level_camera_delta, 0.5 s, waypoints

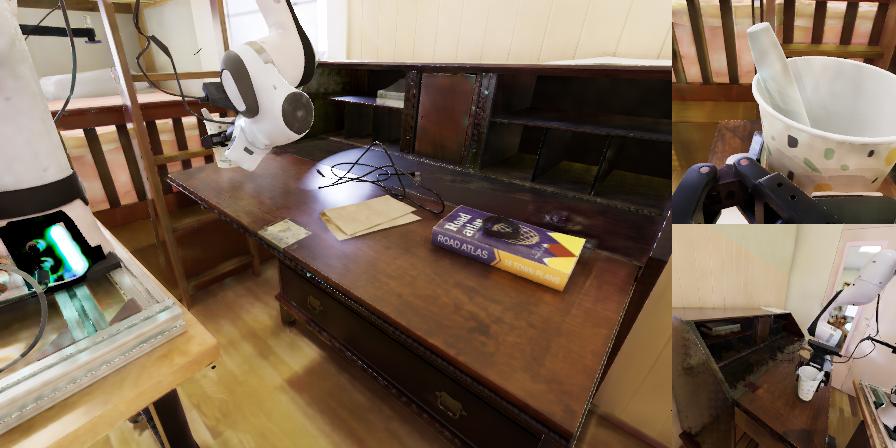R -280 194 827, -63 30 71, 74 -2 67, 77. Camera 268, 0 46 89, 100 1 0

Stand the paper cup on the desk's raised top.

R490459492499499502501
